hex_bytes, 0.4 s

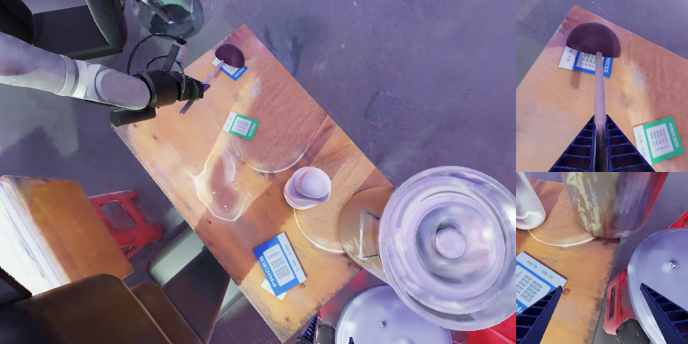R 204 640 -335, 43 60 68, 85 -1 -53, 103. L -162 677 371, 51 70 50, 84 -25 -49, 13. Camera 761, 1 99 13, 100 -1 0

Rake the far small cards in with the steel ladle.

8008008008008008000007328277568357D47DBFFF
